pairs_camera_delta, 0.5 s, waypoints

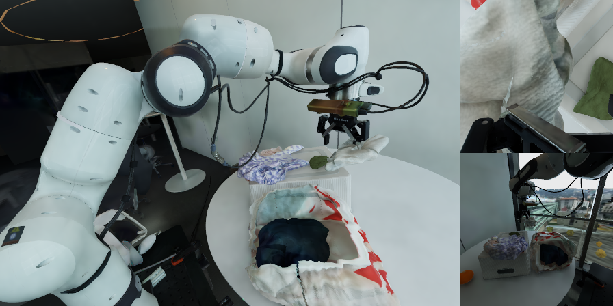R 370 -17 633, 16 89 42, -57 -27 78, 88. Camera 564, -20 -90 -39

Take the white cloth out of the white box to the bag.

position x=+32 y=+28 z=-74 rotation rx=+4.5 ry=+4.9 rz=+4.2 grip=+1
